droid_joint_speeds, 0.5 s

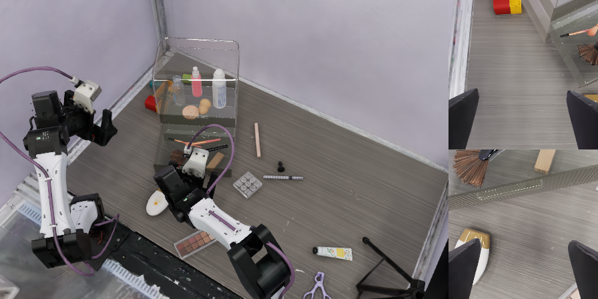R joints 71 102 72 -18 39 42, 225 95 124, 76 31 -58, 30 -95 -11, 88. L joints 42 41 63 -59 36 25, 194 365 275, 87 1 -50, 0 -100 -1, 89. Camera -231 -288 1215, 47 28 -84, 51 -86 0

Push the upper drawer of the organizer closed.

[0.00, 0.19, -0.36, 1.00, 0.04, -0.54, 0.00, 0.00, 0.00, 0.00, 0.00, 0.00, 0.00, 0.00]
